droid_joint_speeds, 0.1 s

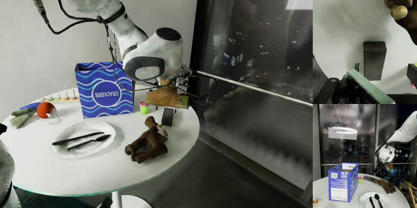R joints -7 2 -10 -137 40 158 -66, 558 -155 97, 43 13 -89, -24 97 2, 75. Camera -57 -361 435, 83 34 -44, 40 -92 4

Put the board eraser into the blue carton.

[0.00, -0.02, 0.00, -0.02, 0.06, 0.00, -0.05, 0.15]
